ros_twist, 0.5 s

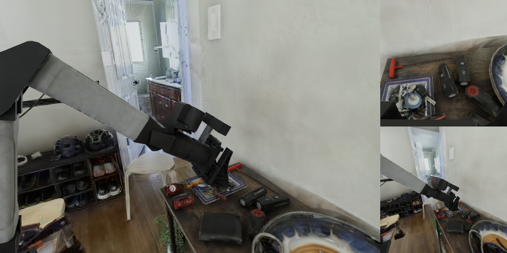R 483 31 111, 82 -5 -58, -9 -100 -4, 50. Camera 218 -370 438, 40 86 -33, 90 -44 -6

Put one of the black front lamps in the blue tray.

twist: {linear: {x: 0.094, y: -0.063, z: -0.010}, angular: {x: -0.02, y: -0.05, z: -0.05}}
gripper: {position: 0.050}
